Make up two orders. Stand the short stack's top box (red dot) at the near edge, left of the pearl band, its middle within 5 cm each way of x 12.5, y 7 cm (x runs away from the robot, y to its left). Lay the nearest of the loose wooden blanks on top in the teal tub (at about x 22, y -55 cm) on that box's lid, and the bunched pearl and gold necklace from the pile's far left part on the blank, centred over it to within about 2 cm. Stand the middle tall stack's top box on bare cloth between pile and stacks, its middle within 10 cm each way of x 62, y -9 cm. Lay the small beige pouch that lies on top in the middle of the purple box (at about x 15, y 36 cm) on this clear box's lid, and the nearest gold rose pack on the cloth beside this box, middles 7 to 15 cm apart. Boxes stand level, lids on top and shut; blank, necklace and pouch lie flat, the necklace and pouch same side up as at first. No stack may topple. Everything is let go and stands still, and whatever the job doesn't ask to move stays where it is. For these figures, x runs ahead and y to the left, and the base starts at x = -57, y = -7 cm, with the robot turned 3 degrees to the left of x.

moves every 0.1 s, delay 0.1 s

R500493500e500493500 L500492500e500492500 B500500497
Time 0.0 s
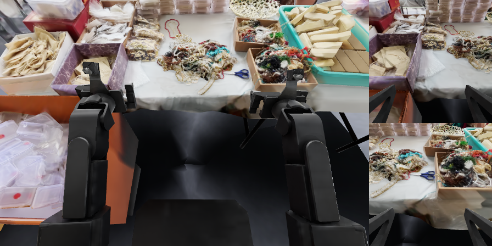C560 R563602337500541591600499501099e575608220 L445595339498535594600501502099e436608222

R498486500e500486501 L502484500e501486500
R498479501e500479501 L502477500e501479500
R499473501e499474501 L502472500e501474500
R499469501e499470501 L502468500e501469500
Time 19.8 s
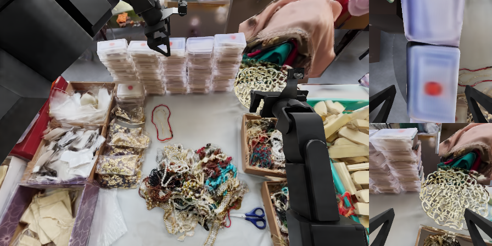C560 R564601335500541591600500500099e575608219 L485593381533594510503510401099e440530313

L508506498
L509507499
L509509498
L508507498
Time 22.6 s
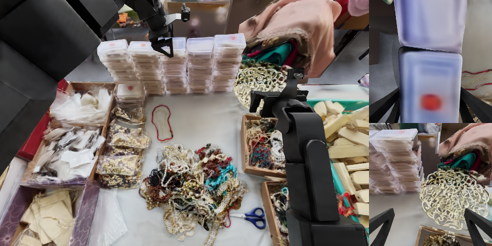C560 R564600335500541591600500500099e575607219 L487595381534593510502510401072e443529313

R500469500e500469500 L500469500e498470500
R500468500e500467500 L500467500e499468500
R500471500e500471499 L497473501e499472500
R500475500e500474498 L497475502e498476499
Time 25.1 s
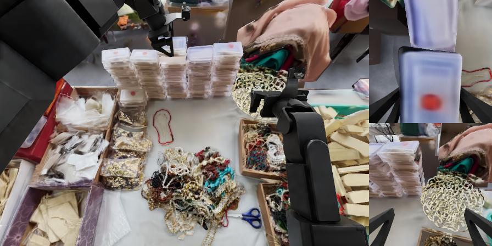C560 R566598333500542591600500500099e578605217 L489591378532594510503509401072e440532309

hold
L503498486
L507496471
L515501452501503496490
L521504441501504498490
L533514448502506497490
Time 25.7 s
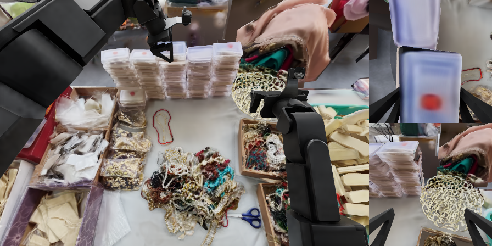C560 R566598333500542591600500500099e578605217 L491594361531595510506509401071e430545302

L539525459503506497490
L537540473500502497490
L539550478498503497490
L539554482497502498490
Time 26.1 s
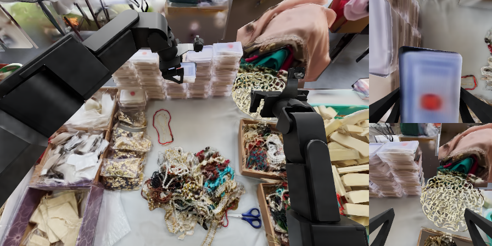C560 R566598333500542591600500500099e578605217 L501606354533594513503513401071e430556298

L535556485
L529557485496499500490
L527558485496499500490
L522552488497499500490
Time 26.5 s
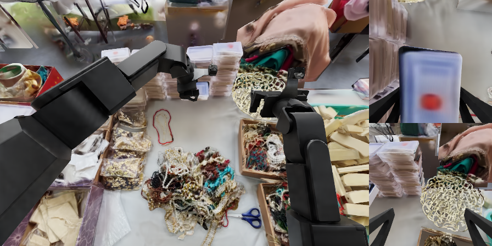C560 R566598333500542591600500500099e578605217 L512627351533593513503513401071e440563297

L515549490496499500490
L507543494497499500490
L502540497497498502490
L501537497497499502490
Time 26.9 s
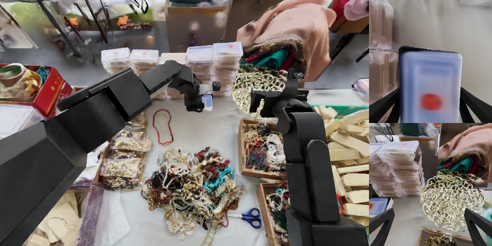C560 R566598333500542591600500500099e578605217 L516644350534593512503512401071e451565298

L503535497497499501490
L502528498
L500521500
L500515501
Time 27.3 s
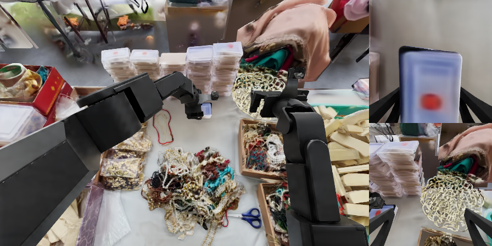C560 R566598333500542591600500500099e578605217 L516655350534593511503510401071e460564298

L501513499
L503508499
L503503498
L503501498
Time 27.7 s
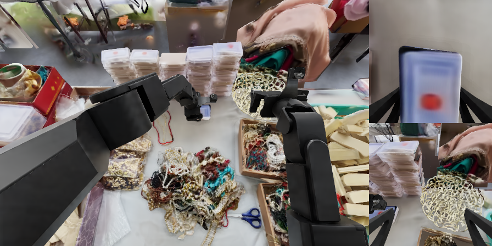C560 R566598333500542591600500500099e578605217 L516657350534594511504510401071e464563299

L504501497
L504501497
L504501497
L504501497
L504501497
L503501498
L501500499
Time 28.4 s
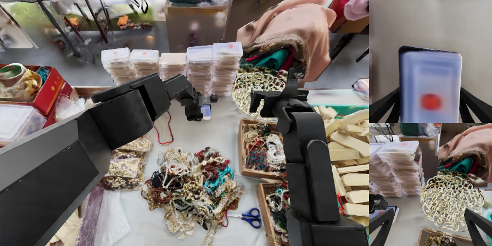C560 R566598333500542591600500500099e578605217 L517657350534594511504510401071e465563299

hold
hold
hold
L499499499500500500519
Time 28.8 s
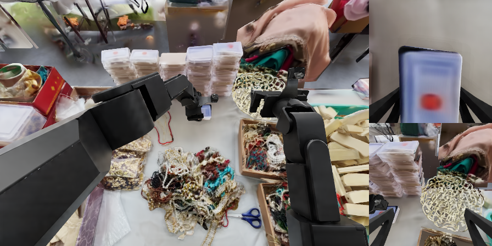C560 R566598333500542591600500500099e578605217 L517657350534594511504510401071e466563299

L499499499500500500519
L500499499500500500518
L501500499500500500505
hold
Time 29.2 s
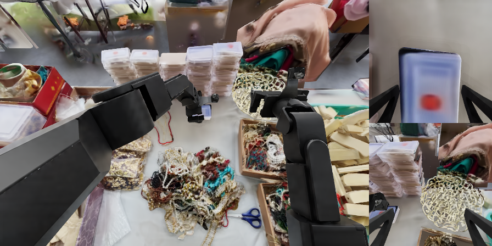C560 R566598333500542591600500500099e578605217 L517657350533594511504510401089e465563299

hold
hold
L500484500
L500467500
L497452501502502497500
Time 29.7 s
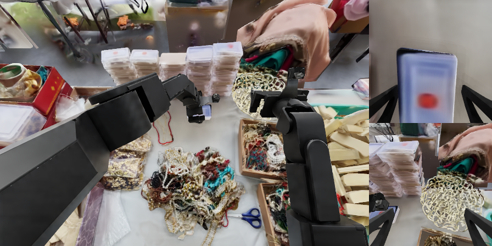C560 R566598333500542591600500500099e578605217 L517652349531595510505509400089e459565298

L495446498502502497500
L485455482502502497500
L473466467503502497500
L459478457502502498500
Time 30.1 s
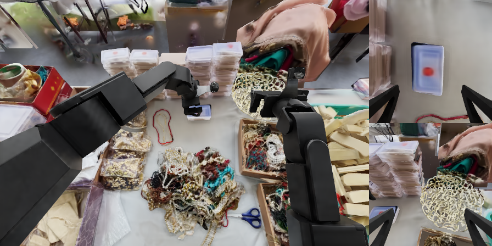C560 R566598333500542591600500500099e578605217 L509636343532594510504509401089e437569292

L456480457
L460475461502501498500
L462473460502501498500e449503460
L458476459502502499500e451499458
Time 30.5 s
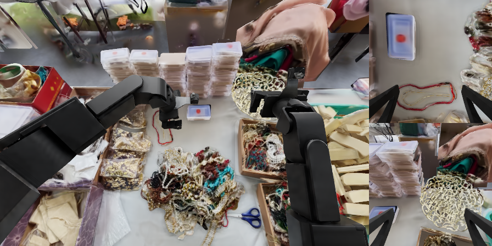C560 R566598333500542591600500500099e578605217 L489629323533594509504508400089e411573274

L457478458
L455478459
L455478459503502500500
L455482457502504500481
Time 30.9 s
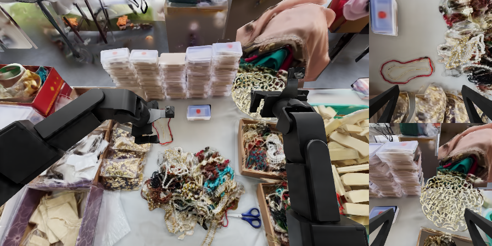C560 R566598333500542591600500500099e578605217 L470622306533594509502509400085e393567258

L455485456500505501481
L454489457500507502490
L454491457500510502500
L451496457500511504500
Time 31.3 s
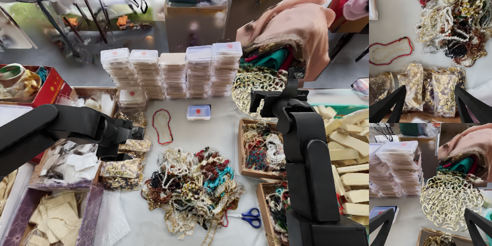C560 R566598333500542591600500500099e578605217 L455619289533594505492508401069e380556244

L451498458500512504500
L452500457498514503500
L452500457498515504500
L452501457498514504500
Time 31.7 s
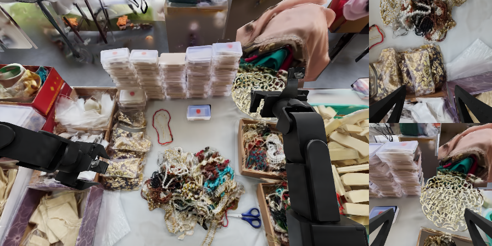C560 R566598333500542591600500500099e578605217 L435620273530595498472507404069e371538233

L453500455498515504500
L453501454497515504500
L454501453496515504500
L458508454496513504500
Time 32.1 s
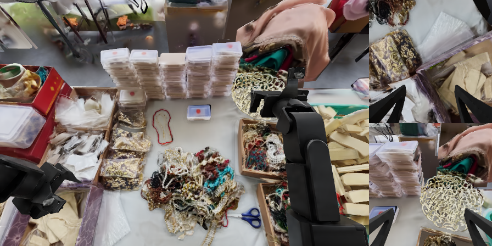C560 R566598333500542591600500500099e578605217 L416622256525597492450505414069e367521229

L461514457496511504500
L472525469496505503500
L476534480497500503500
L484533492
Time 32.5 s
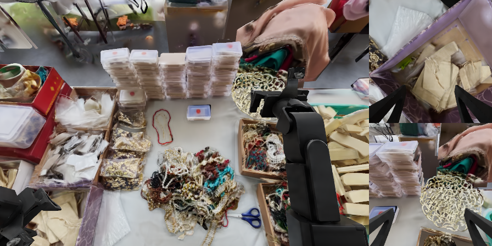C560 R566598333500542591600500500099e578605217 L405629245520597487440502420069e367515230

L491531492
L492518495
L493508499
L495502499
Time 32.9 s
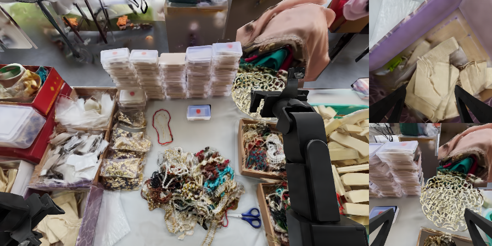C560 R566598333500542591600500500099e578605217 L404636243521597486441501419069e367521229

L495502499
L495502499
L496502499
L498501500
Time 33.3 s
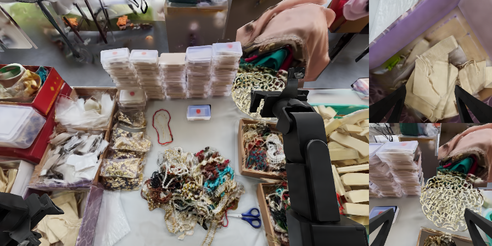C560 R566598333500542591600500500099e578605217 L403637242520597486441501419069e367521229

hold
hold
hold
L500508495500498500500
L498515490500495500500
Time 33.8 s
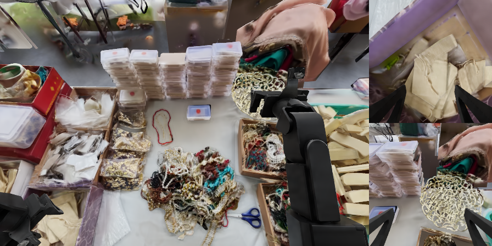C560 R566598333500542591600500500099e578605217 L403639242521597487443502418069e367524228

L499522489498496500500
L498522493
L500517501
L498512502
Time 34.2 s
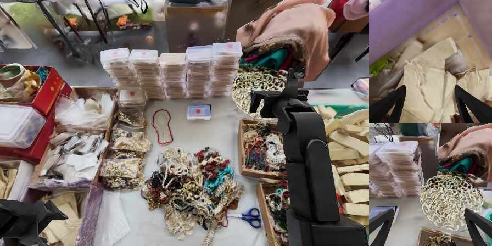C560 R566598333500542591600500500099e578605217 L403646238521597486445500417069e368529227

L496510505
L498510506
L500508505
L500504505
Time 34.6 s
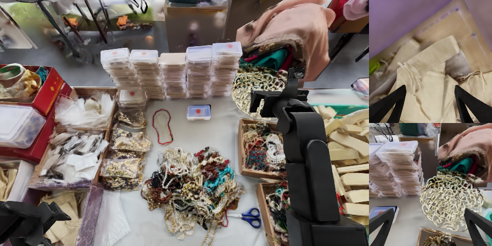C560 R566598333500542591600500500099e578605217 L402651238521597485445499417069e369533227

L499504504
L499506505
L500508504
L500508503
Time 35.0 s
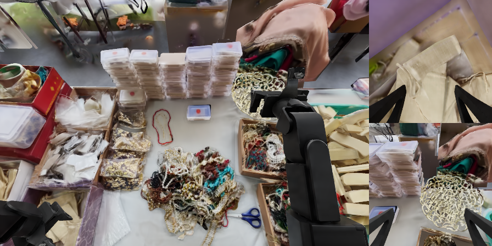C560 R566598333500542591600500500099e578605217 L402652238521597485444499417069e369535227

L500506503
L501503503
L500502503
L501502504
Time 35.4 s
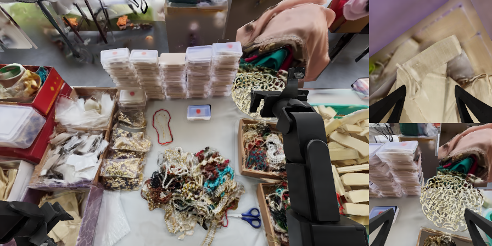C560 R566598333500542591600500500099e578605217 L402653238521597485445499417069e369536227

L500502504
L501502504
L501502504
L501502504
L501502504
L501502504
L501502504
L501501504
L501502504
L501502504501499500460
L501502504501499500460
L498501500500499501460
L498501500500499501460
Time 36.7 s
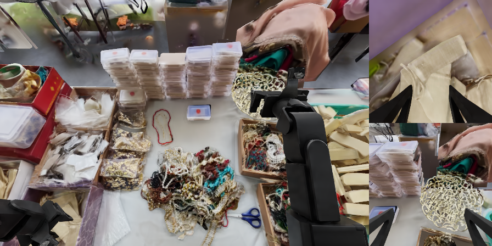C560 R566598333500542591600500500099e578605217 L403653240522597486445501417050e369537227

L497501500500500501460
L498501500500500501460
L498494500
L498487500
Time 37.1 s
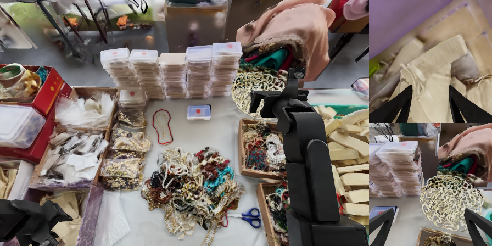C560 R566598333500542591600500500099e578605217 L403653240522597487445501416050e369534227

L498475500
L498466500
L499459500
L502456501
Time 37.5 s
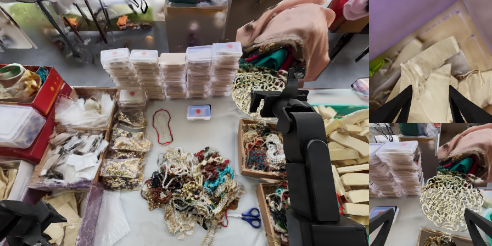C560 R566598333500542591600500500099e578605217 L402642238521597485446499416050e368525229

L503458502
L503462503
L504468503
L504472502
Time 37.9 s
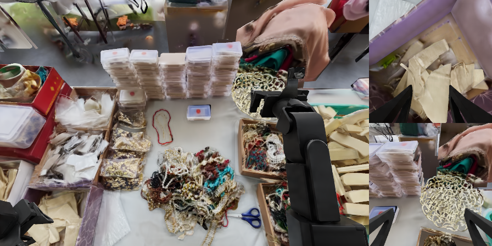C560 R566598333500542591600500500099e578605217 L402631239521597486445499416050e367514230

L504482502
L503490501
L504495501
L504495501
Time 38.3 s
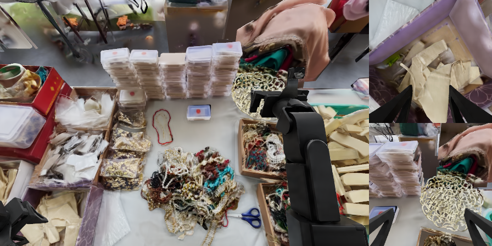C560 R566598333500542591600500500099e578605217 L402628239521597486445499416050e368510231

L504495501
L504495501
L502496501
L499497501
L499498501
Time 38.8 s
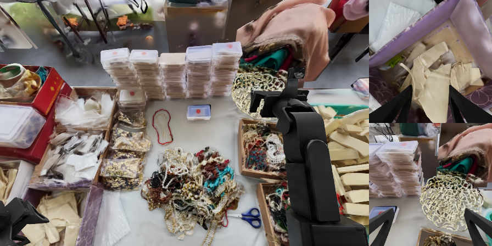C560 R566598333500542591600500500099e578605217 L403627239521597486445500417050e368509231

hold
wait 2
L511496510
L521492520
L538489539504500498490
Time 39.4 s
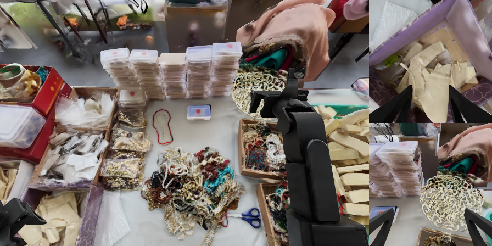C560 R566598333500542591600500500099e578605217 L405624242517597483446495416050e367514230

L550490547504500496490
L556489550504501495490
L554488552505501496490
L553488553505500496490
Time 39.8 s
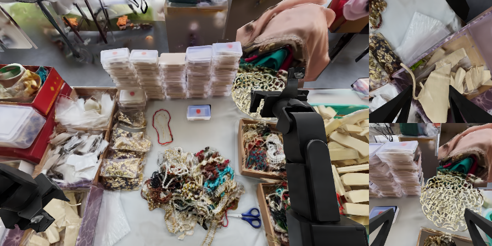C560 R566598333500542591600500500099e578605217 L421620256518597482446495416050e369527231

L551489552505499497490
L547494554505498498490
L543498554503496499490
L541503552501494500490e524520556
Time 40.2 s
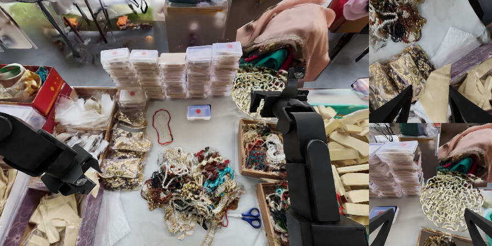C560 R566598333500542591600500500099e578605217 L441615273522597487447500415050e375547242

L541507549500493500490e526513557
L540509546499493501490
L543511546500492501490
L545513546500492500490
